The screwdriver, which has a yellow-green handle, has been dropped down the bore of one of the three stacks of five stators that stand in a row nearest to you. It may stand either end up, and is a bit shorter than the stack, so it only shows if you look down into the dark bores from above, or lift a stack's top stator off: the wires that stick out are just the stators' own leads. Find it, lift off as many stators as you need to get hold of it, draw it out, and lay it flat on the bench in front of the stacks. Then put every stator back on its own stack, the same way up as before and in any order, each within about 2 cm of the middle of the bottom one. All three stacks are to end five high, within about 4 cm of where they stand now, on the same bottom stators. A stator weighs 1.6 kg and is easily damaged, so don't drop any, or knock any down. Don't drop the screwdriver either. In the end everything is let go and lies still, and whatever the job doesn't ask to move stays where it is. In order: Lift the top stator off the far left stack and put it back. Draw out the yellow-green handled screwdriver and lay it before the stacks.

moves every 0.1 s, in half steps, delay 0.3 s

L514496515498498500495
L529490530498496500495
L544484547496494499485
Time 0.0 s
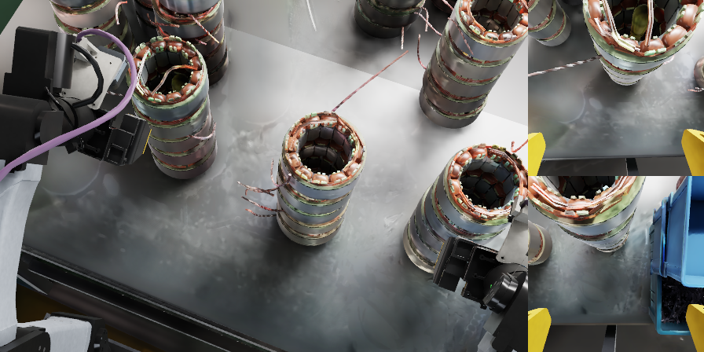C568 R571702299515590541593501465093 L444698351517587546592502461093

L546480549496492499488
L537480541494490501494
L525486529493490503500
L514492513493490505500
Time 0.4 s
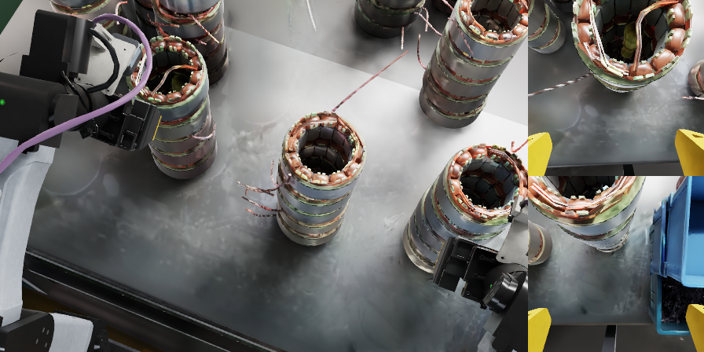C568 R571702299515590541593501465093 L451697358519587545592501460077

L507496505491492504493
L506496503491492504493
L507496505493494505495
L508500503493494505500
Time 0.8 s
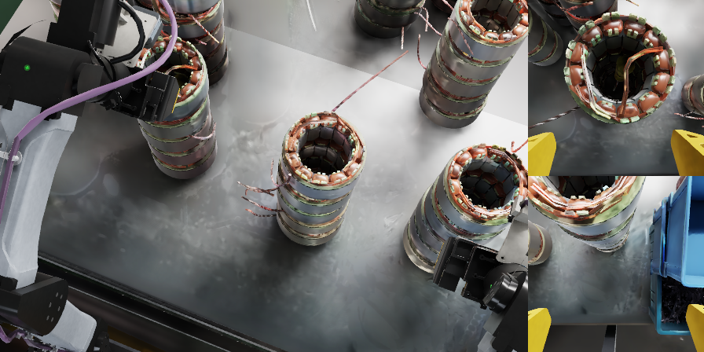C568 R571702299515590541593501465093 L456695364518588545593500463075

L508502501493494505500
L506500503493494505500
L505500505493494505500
L502500502493496505500
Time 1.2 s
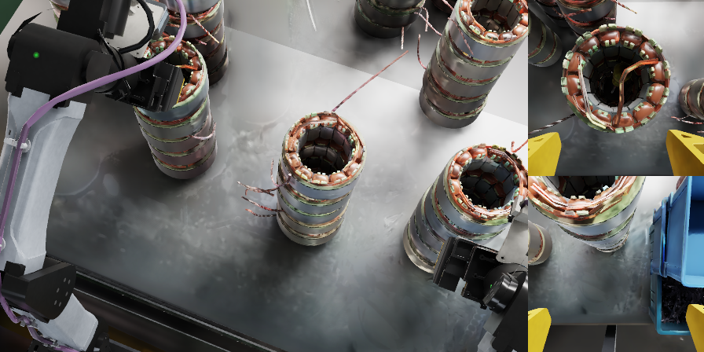C568 R571702299515590541593501465093 L458694366518588544593499464070

L498504498495496505500
L496504491495496505500
L496504491495498505500
L494504491495498505500
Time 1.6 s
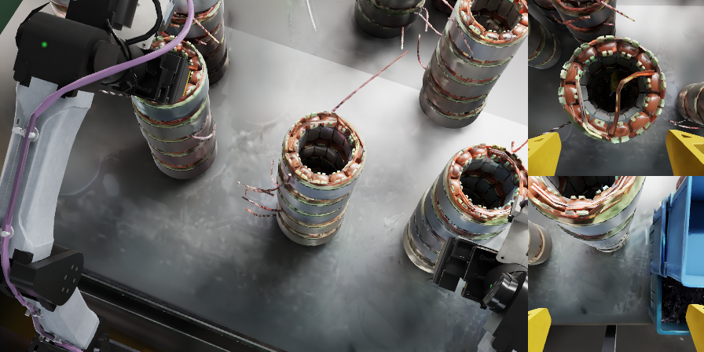C568 R571702299515590541593501465093 L459693368517588543594499465070

L494504491495498505500
L495502493
L498502498
hold
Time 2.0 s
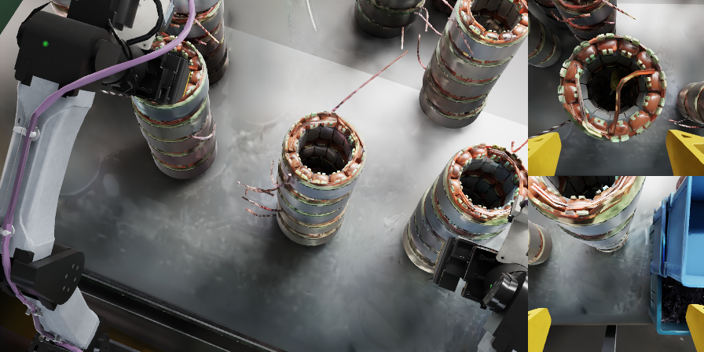C568 R571702299515590541593501465093 L459693367516589543594499466070

hold
hold
hold
hold
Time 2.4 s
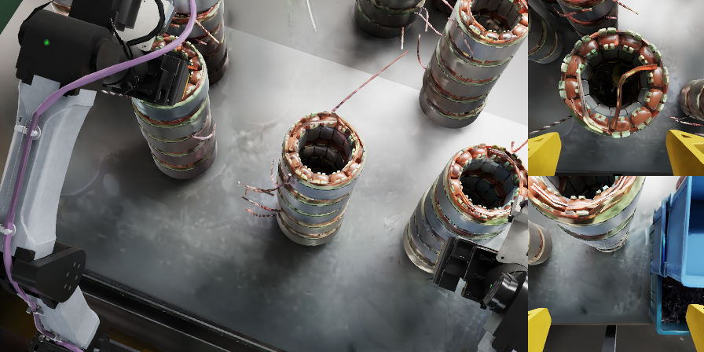C568 R571702299515590541593501465093 L459694367514590541594500466070

R477494516504494501500 L492502511500492498500
R453488534506488501500 L486504522500484498500
R432482548510482500493 L478508533500474500492
R427478552512484500493 L472510540500468500492
R431472554516488501500 L463512544500464500495
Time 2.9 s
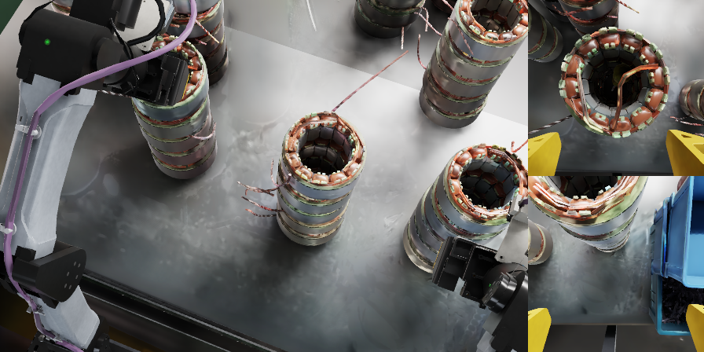C568 R568702301513590542595501468093 L459694367514590541595500468070

R456474539514496499500 L468508533502472500500
R460472541514496499495 L470512531500474500495
R455468547515494497495 L472516531498474500500
R439466556517490497500 L470522539496472499500
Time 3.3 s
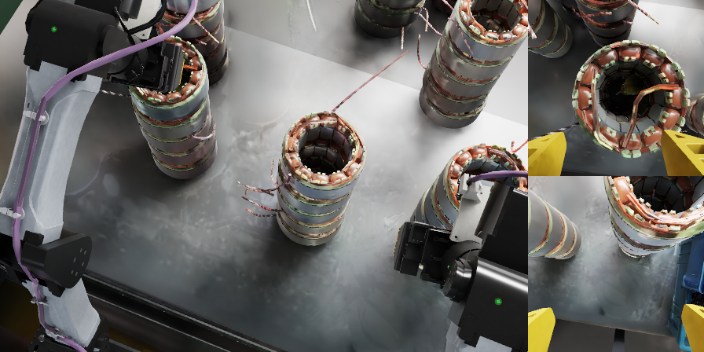C568 R555701308505589546598505481087 L456696373508591542598500482063

R459468547517494497500 L474520532498478502500
R461468548519496497495 L480528519492484501500
R456466553519496497495 L484532509489490502500
R438464562521490498500 L486544510486492501500
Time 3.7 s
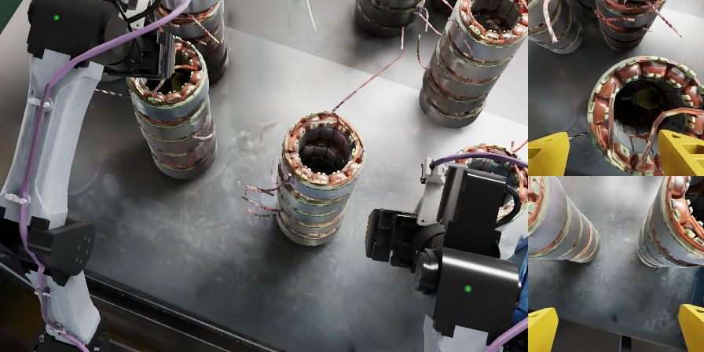C568 R545700314500587549599506489083 L453699377503591540600500492059

R456466551519494497500 L487540506486494501500
R460464552521496498495 L487544504484496501500
R460462554521496498495 L490544500484496501500
R449460558523492498500 L490546498482498501500
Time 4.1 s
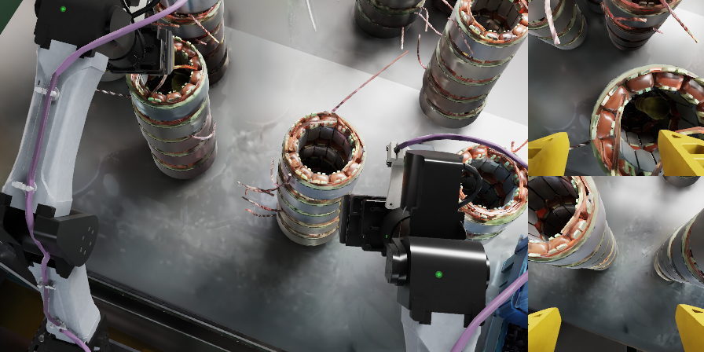C568 R536699320496585553600507497078 L453702379501593537600500496059

R453464554521494498500 L492546497482498501500
R475468538516500499500 L492538497484498499500
R481466535516502499500 L493532495486498497500
R484466532516502499500 L493528493488498498500
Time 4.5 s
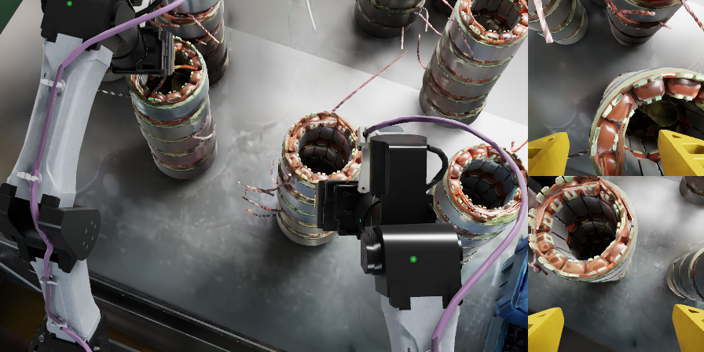C568 R528697326492582556600507504074 L452706380500594534600501496059

R478466533516500499500 L493528493488498498500
R480470531516500499500 L495528493488500498500
R484470530516500499500 L495524495489500496500
R487470528516500499500 L495526495489500496500
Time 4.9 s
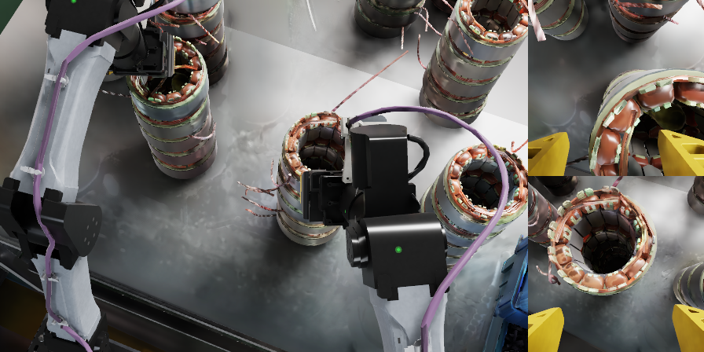C568 R524696329491581558600506506074 L452708380499595531600502497059

R487472528514500499500 L495526495489500496500
R485472528513500498500 L497526493489500496500
R487472526512502500500 L499526494489500496500
R492472523512502500500 L499524494490500498500
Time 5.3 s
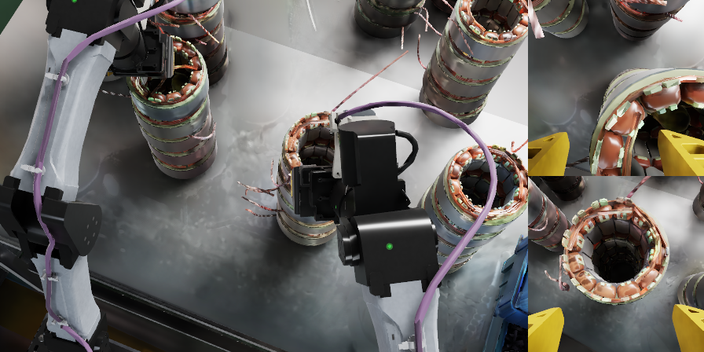C568 R522696330490579560599506508074 L451709380499595530600502497059

R497472518512504500500 L497522495490500498500
R499472516512504500500 L499522494491500496500
R499472516512504500500 L499522494491500496500
R499472516512504500500 L499518496492500497500
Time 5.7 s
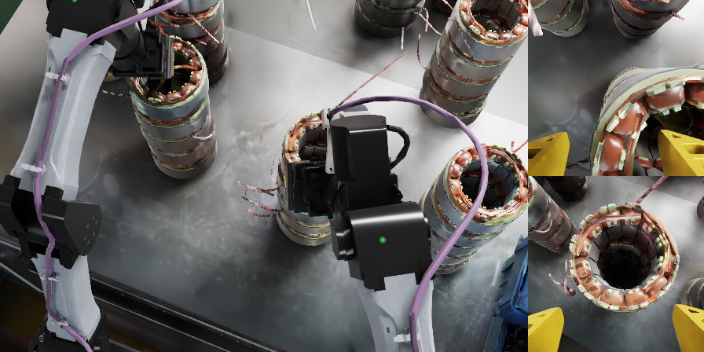C568 R520696332489579560599506510074 L451709380499595530600502497059

R499472516512504500500 L500510498
R499476514510504500500 L500502500
R501484508506502499500
R501494504
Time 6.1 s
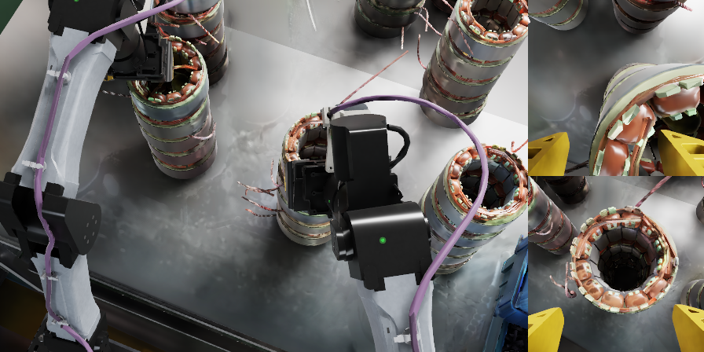C568 R520694333490578562599506509074 L451712379499597526600501498059

hold
hold
hold
hold
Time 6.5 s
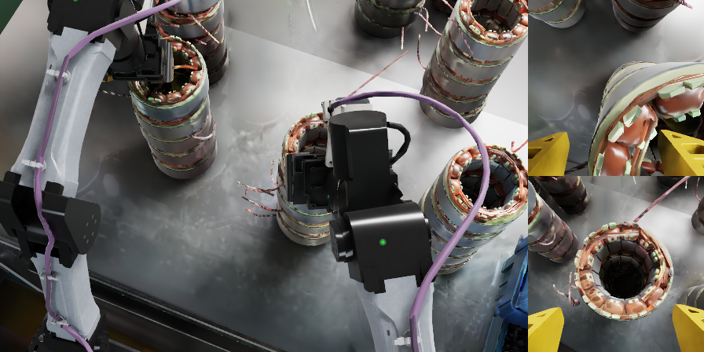C568 R520692334490576564600506508074 L451712379500597525600501498059

hold
L500498502500500500460
L500498500500500500460
L500498502500500500460
L500498502502498500473
L500498502502498500473
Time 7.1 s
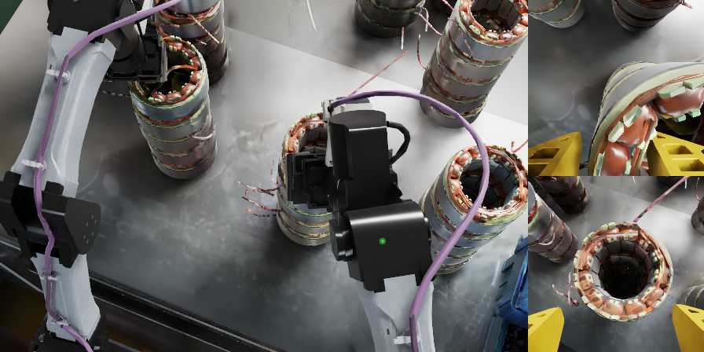C568 R520692334491576564600506508074 L451712379500597525600501497028

L500498502502498500473
L502484502506498499490
L502472502511500498490
L501448504521500498490
L503426505529500497490
L503410505535500498490
L503396505539500497490
L502396509540498495490
L506398511542500493490
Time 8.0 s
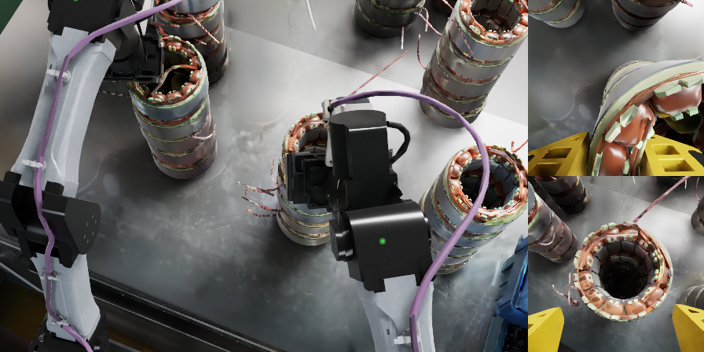C568 R520692334491576564600506508074 L451712379499597525600502497028

L512404514541500489490
L516406515541502487490
L516406515541502487490
L517406517541502485490
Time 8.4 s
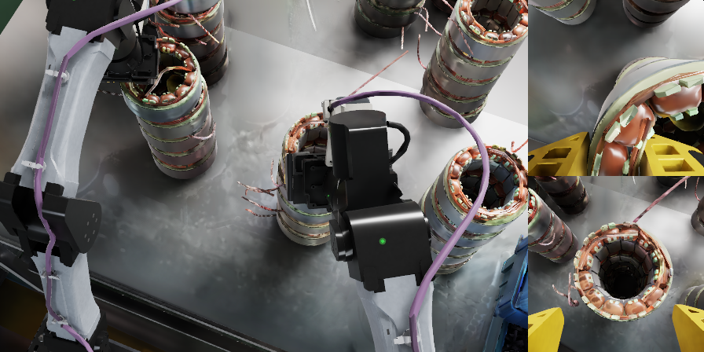C568 R520692334491576564600506508074 L448711378494597524600506498028

L516408515541502487490
L514416513537500488490
L510428510532500490490
L505436507528500489490
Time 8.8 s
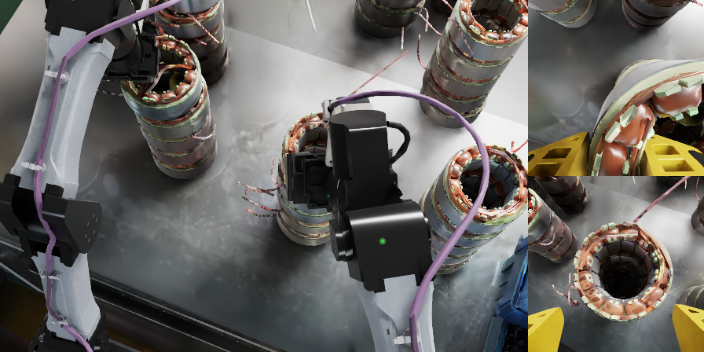C568 R520692334491576564600506508074 L449709378495596528600506497028

L501446506524498490490
L501460508520498493490
L504480511511498494490
L505498517507498497490
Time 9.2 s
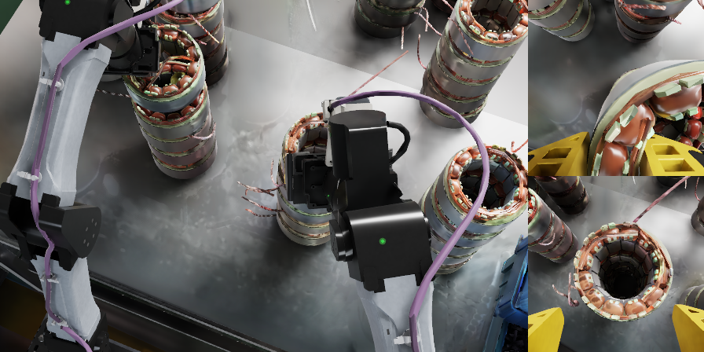C568 R520692334491576564600506508074 L450702378498593536600503497028

L505508519
L505510517
L504512513
L502514509
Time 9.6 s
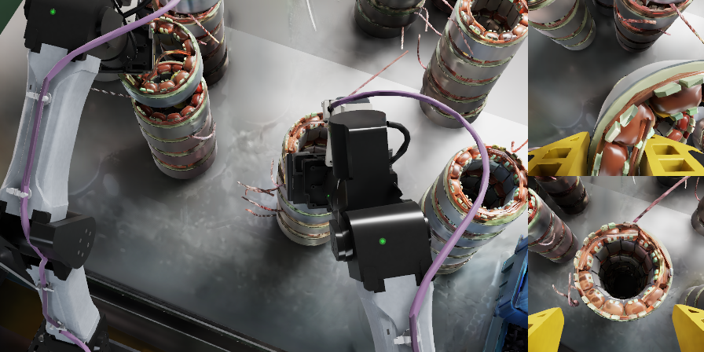C568 R520692334491576564600506508074 L450698378499591541600502497028

L503516507
L501516504
L502516502
L500516502
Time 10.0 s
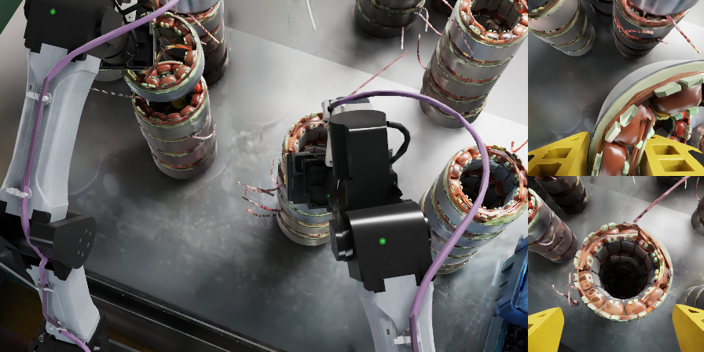C568 R520692334491576564600506508074 L451698379500590543600501498028

L500514502
L500508502
L502504502
L502504502
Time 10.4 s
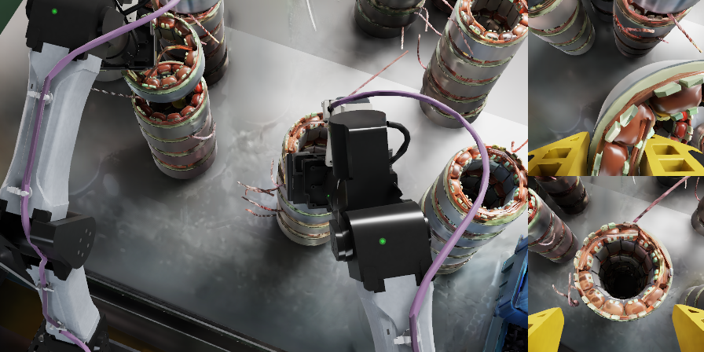C568 R520692334491576564600506508074 L451699379500591542600501498028

hold
R475498516504494499500 L486504489498498500490
R449492533508490499500 L470502474496496499490
R453494532508490499500 L472502475
R449496545513492498494 L456484453500494500490
R448494551516492499494 L445466437504494499490
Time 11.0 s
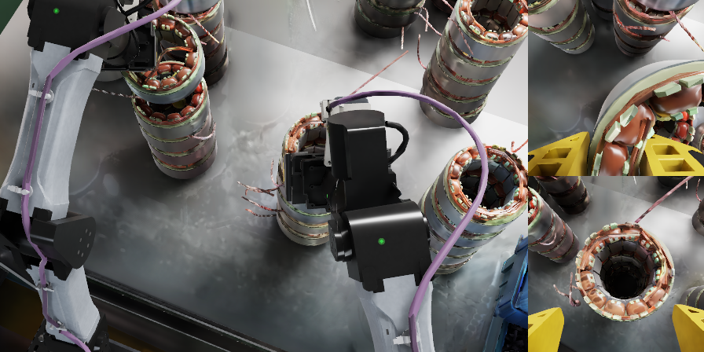C568 R517692334488576564599506511074 L450702380499592540600502498028

R432488563521488498500 L435458421507494497490
R447486557518492499500 L445454425507496497490
R448488560520494500500 L445456423506498499490
R446490561520494500500 L449466423504500499490
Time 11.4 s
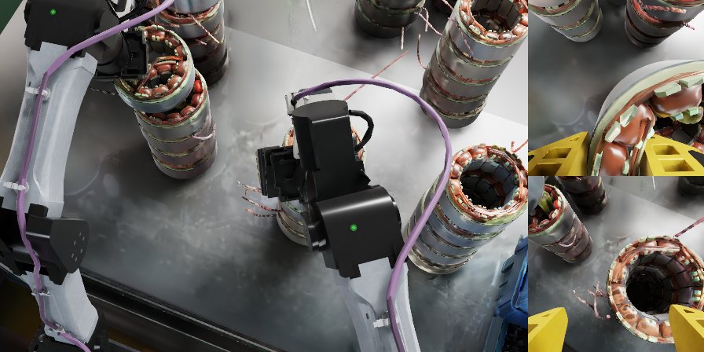C568 R507693339483574565598505520068 L444705376497593536600502504028

R433492567522490500500 L444480416498500500490
R444492559520492500500 L454484430
R446498559520492500500 L454484430496500501490
R444498561522490500500 L455488425494502499490
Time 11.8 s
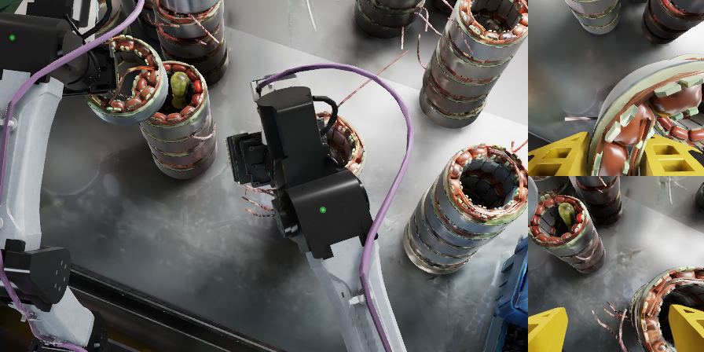C568 R497694345478571567596505526068 L435702368496592538600501509028

R430500569524486500500 L449492411492500499490
R442500559522490500500 L458492419492502499490
R440504558522488500494 L469490425492504499490
R440504558522488502494 L480494431492506499490
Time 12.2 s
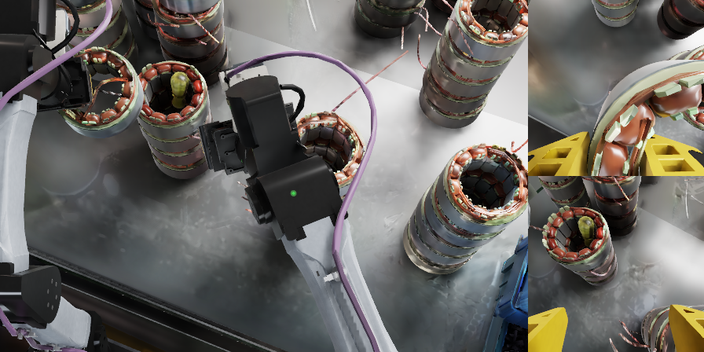C568 R488696352474568568595504532068 L426701362494592539599501515028

R438506560524486502500 L486502434489508496490
R441510556520486502500 L486504434489506496490
R458500541518490503500 L494504444489508496490
R461494535518490503500 L507502452489508496490
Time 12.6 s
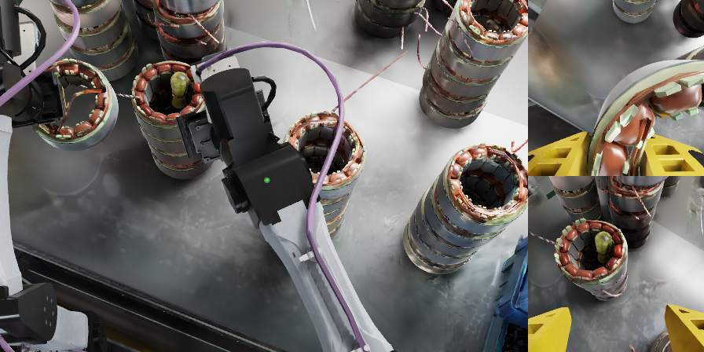C568 R479700358470564570593503538063 L419699357491591540598502518028

R464488532517490505500 L516502458489510494490
R461492534517490505500 L517504461489510494490
R464498532513492505500 L515504462489510494490
R464500528511490504500 L515504462491508494490
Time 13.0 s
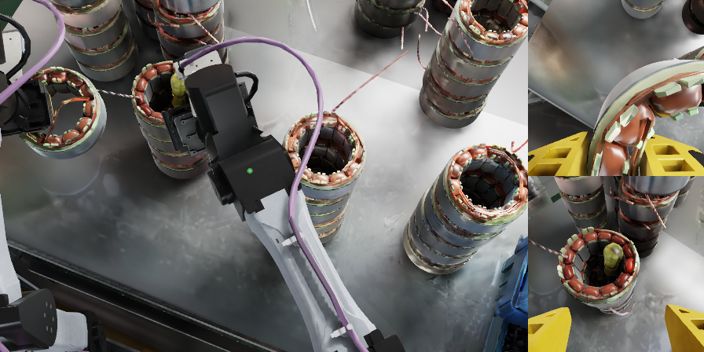C568 R475702362467561572591501541063 L416699355490592539598503519028

R467496524511490504500 L515504462491508494490
R469494523513490505500 L510504467491504496490
R467494522513492505500 L506504477492502497490
R469494523511492504500 L502508488492500499490
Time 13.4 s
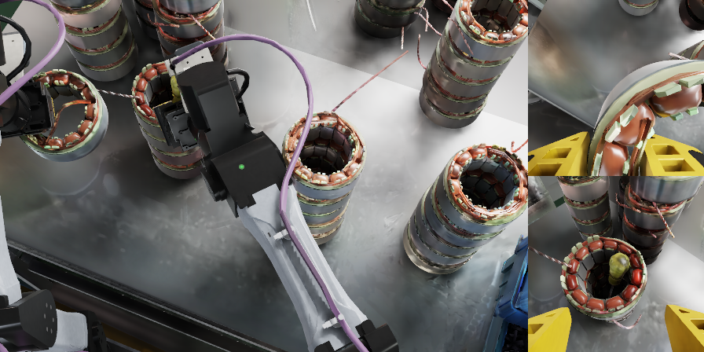C568 R472704365466560572591501542063 L417699353492592538599502516028

R474498520510492502500 L500508500
R479498516510494502500 L499506506
R483494513510494502500 L499504506
R483492513510494502500 L499504506
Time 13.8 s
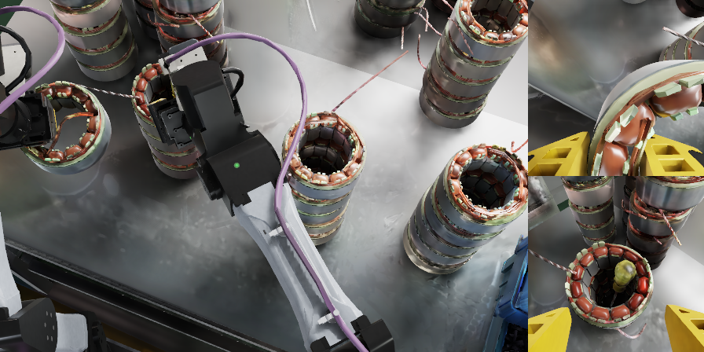C568 R469704366464558573590501544063 L418699349494593536599501515028

R486494512508494501500 L499504506
R486496512508494501500 L499504506
R488498510506496503500 L499504506
R491500506 L499504506
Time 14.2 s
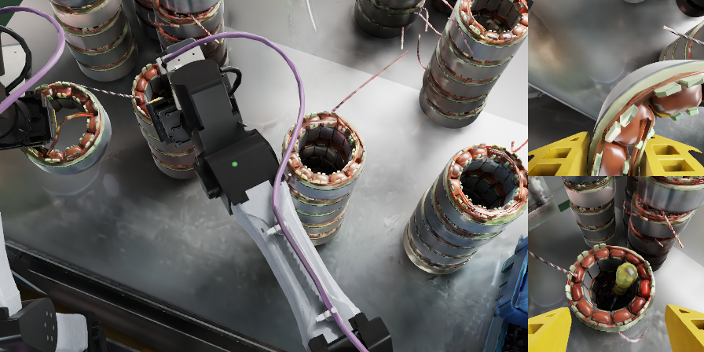C568 R469704366464557573590500544063 L418699349494593536599501515028

R493502503 L499504506
R498504502 L499504506
R500506500 L497504506
R500504500 L497504506
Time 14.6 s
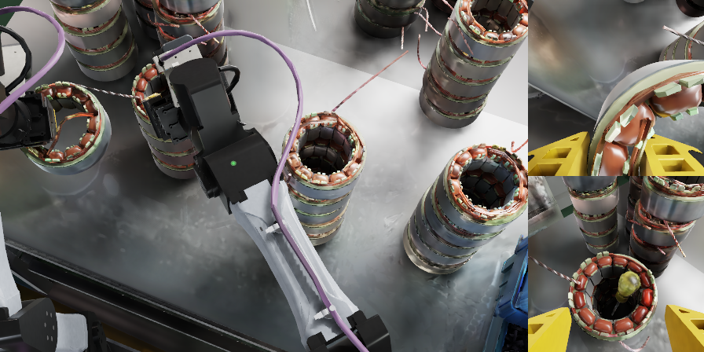C568 R467703368462555574589500546063 L418699349494593536599501515028

R502504498 L497500504
hold
hold
hold
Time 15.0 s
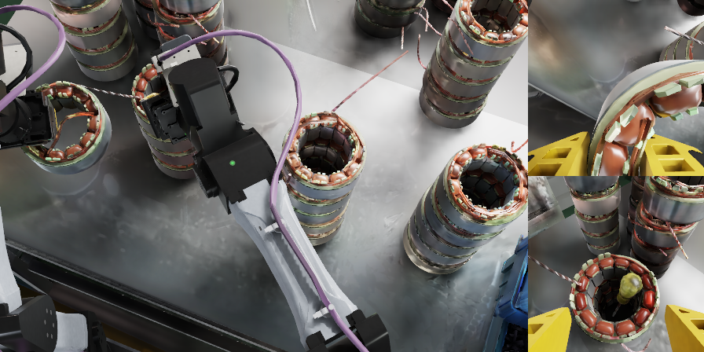C568 R467703368461555574589500546063 L418699350494594535599501515028

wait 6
R499514514499500492470
R498524530501500486470
R496536552502500476484
R499540559501502472500
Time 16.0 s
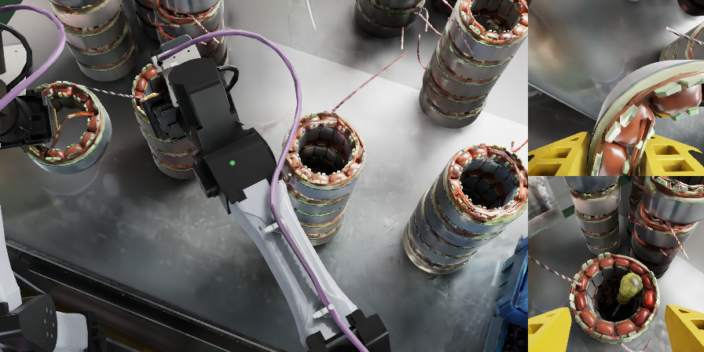C568 R467703368461555574589500546049 L418699350494594534599501515028

R507536552502504470500
R513532539501506474500
R517528528502506478500
R516522521501506482500
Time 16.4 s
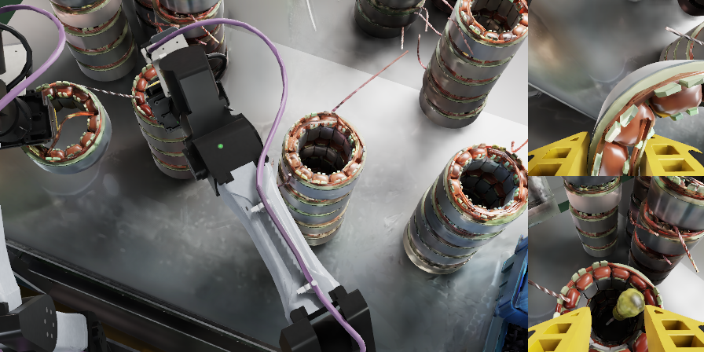C568 R463710377464557574587493548034 L418699350494594534599501515028

R517514515503506486500
R516512513502506488500
R514510511502506490500
R514514511501506492500
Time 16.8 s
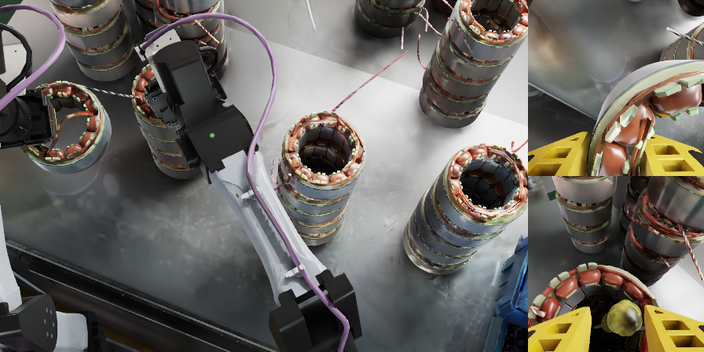C568 R463715380468559574586487549034 L418699350494594535599501515028

R512518512501506492500
R512522512501506494500
R512528512501506494500
R512528512501506494500
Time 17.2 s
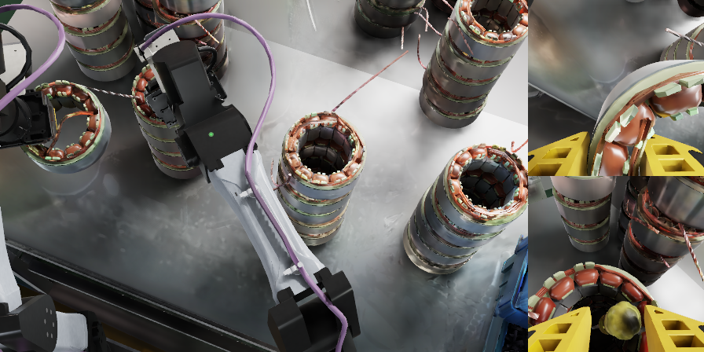C568 R463715380468560574586486549034 L418699350494594535599501515028

R512522512501506494500
R512510512503506494500
R512510510503506494500
R512510510503506494500
R512510510503506494500
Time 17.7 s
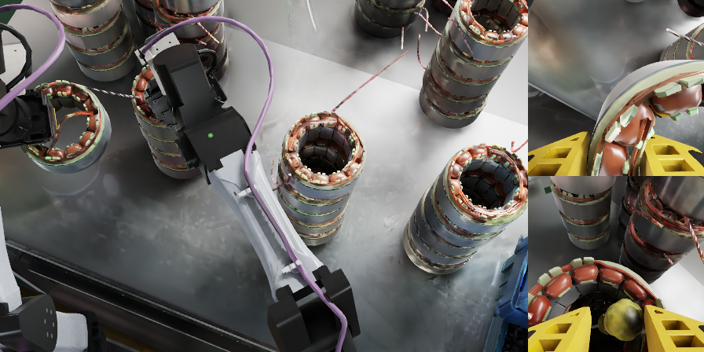C568 R463717380468560573586486549034 L418699350494594535599501515028

R511510508503506494500
R509508508501504496500
R507506505
R504502503
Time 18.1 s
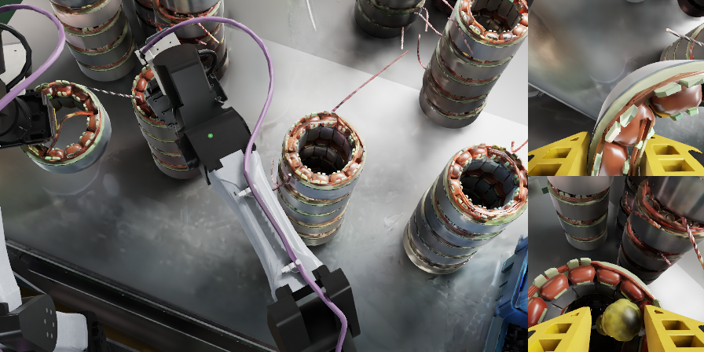C568 R464718381470560575587484547034 L418699350494594535599501515028

hold
hold
R500502500500500500467
R500502500498500500467
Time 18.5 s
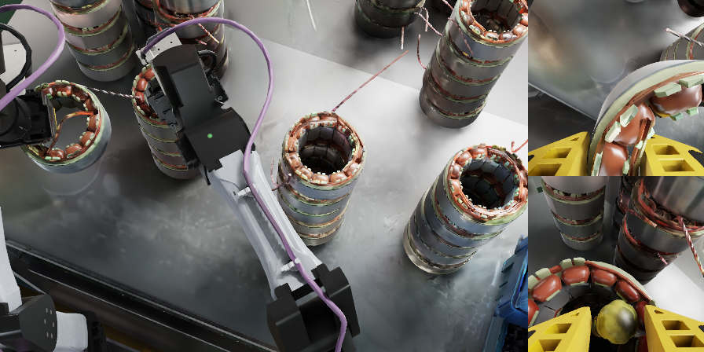C568 R465718382471560575587483547034 L418699350494594535599501515028

R502502498498500500475
R500502498498500500475
R500502498498500500475
hold
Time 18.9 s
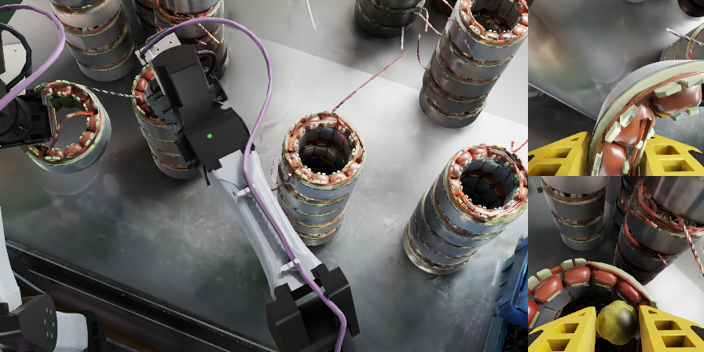C568 R464718382471559575587483547026 L418699350494594535599501515028

hold
hold
hold
hold
R501502496
R501502496
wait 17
R501478494500500498490
R500456488502500498490
R503422482509500498490
R503390484516502501490
R501346482528502505490
R496354489531500508490
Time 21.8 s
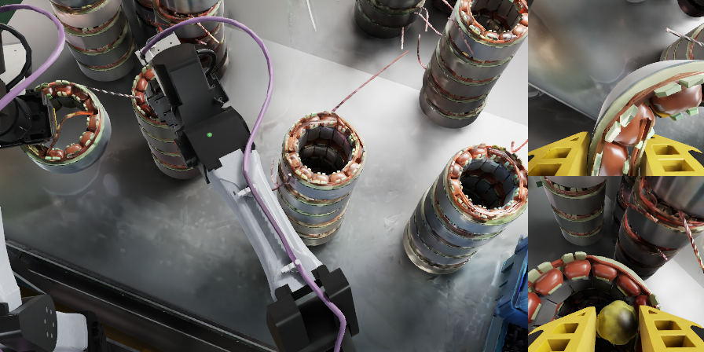C568 R466718379473564572586483547026 L418699350494594535599501515028

R495340483535498508490
R500324469541498508490
R500328476543498510490
R498346479539498511490
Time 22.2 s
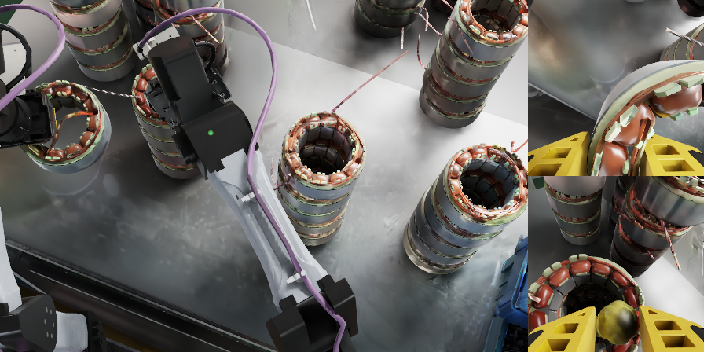C568 R467710377475564573586480546026 L418699350494594535599501515028

R505326472544500514490
R506350481538500513490
R508324465546500515490
R504340468544500514490
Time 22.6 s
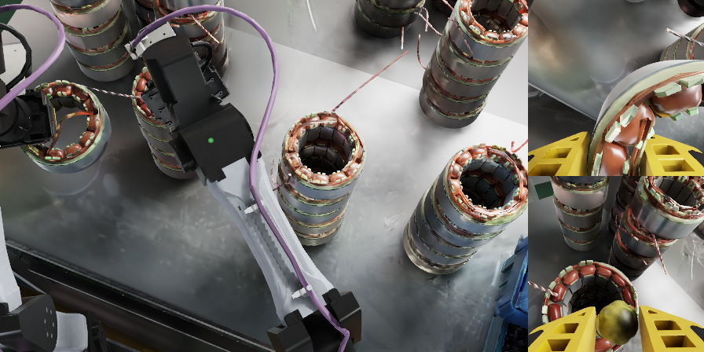C568 R467700373475559577586477546026 L418699350494594535599501515028

R500358476540500514490
R506340467546500517490
R513326454554502518490
R510340459552502518490
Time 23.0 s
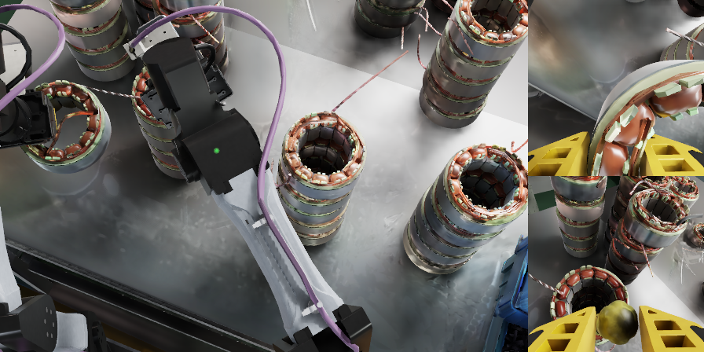C568 R468690369474554580586475544026 L418699350494594535599501515028

R508348469548502517490
R510330459555502520490
R505356470547500519490
R508350459551500520490
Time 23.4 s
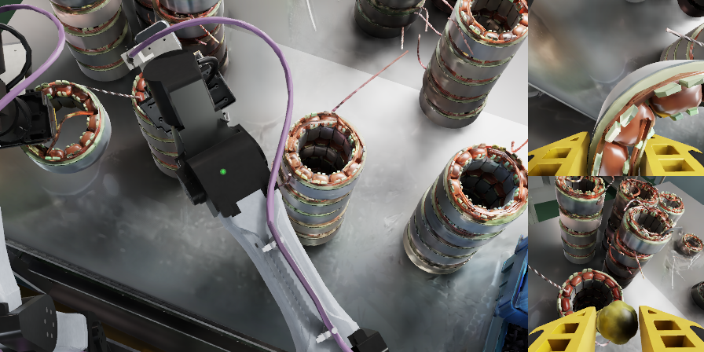C568 R470681363475547585587472541025 L418699350494594535599501515028

R503356470549500521490
R508348459553502522490
R505356470549500523490
R504370478543500520490
